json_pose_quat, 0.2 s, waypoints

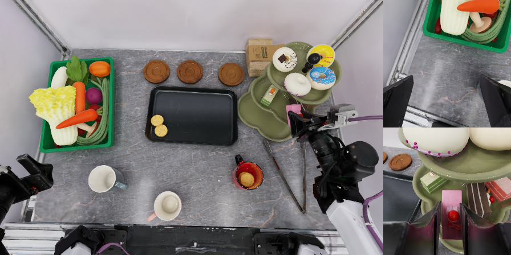R 386 -306 201, 96 24 -11, 24 -97 -4, 25. L 195 420 222, 73 28 -62, 35 -94 0, 92. Camera 150 2 766, 31 0 -95, 2 -100 0
{"right": {"position": [0.386, -0.306, 0.201], "rotation": [0.094, -0.739, -0.079, -0.662], "gripper": 0.025}, "left": {"position": [0.195, 0.420, 0.222], "rotation": [0.080, -0.885, -0.161, -0.428], "gripper": 0.092}}

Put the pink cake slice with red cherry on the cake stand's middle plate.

{"right": {"position": [0.414, -0.305, 0.193], "rotation": [0.076, -0.719, -0.076, -0.686], "gripper": 0.013}, "left": {"position": [0.195, 0.420, 0.223], "rotation": [0.085, -0.885, -0.162, -0.429]}}
